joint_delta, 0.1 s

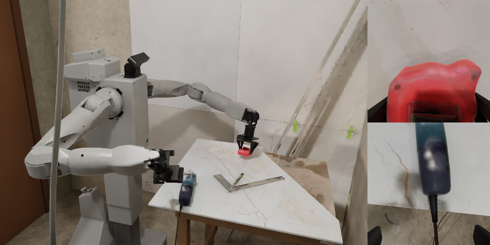R joints 18 -78 -16 111 -27 -6 77, 444 -372 176, 6 63 -77, 99 7 14, 80. L joints 78 49 -89 -73 7 0 80, 674 290 57, -10 -19 -98, -92 38 2, 69. Torso joints -310. Base. Camera 868 -1533 893, -29 89 -34, 95 31 0

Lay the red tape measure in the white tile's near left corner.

R500500500500500500500502 L501502501499501500501459 B500500500
